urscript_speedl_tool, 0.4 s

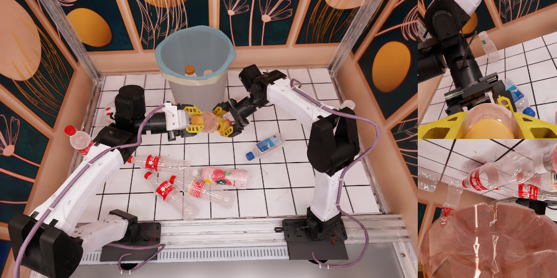R 18 670 423, -78 56 -28, 46 21 -86, 56. L -39 540 359, 96 21 21, 10 41 -90, 29. Camera 855, -2 87 49, 100 2 0

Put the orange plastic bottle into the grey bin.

speedl(in_tool([0.000, 0.001, -0.001, 0.00, 0.00, 0.01]), a=5) # right
rq_move(126) # right
speedl(in_tool([0.000, -0.001, 0.000, 0.01, 0.00, 0.01]), a=5) # left
rq_move(200) # left
